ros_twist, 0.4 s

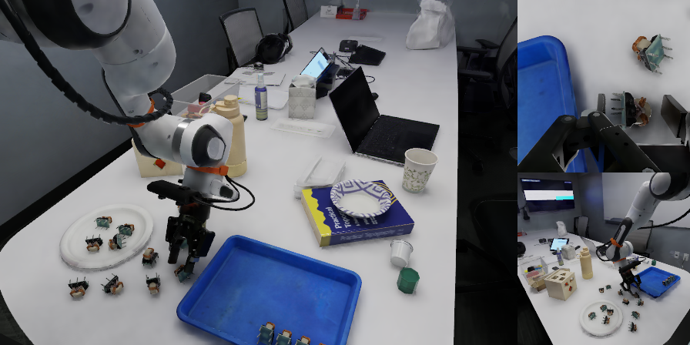R 430 1 36, -65 3 -76, 27 94 -19, 56. Camera 20 -385 641, 76 34 -56, 38 -92 -4

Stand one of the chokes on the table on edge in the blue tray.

twist: {linear: {x: -0.003, y: 0.000, z: -0.001}, angular: {x: 0.00, y: 0.01, z: 0.00}}
gripper: {position: 0.056}
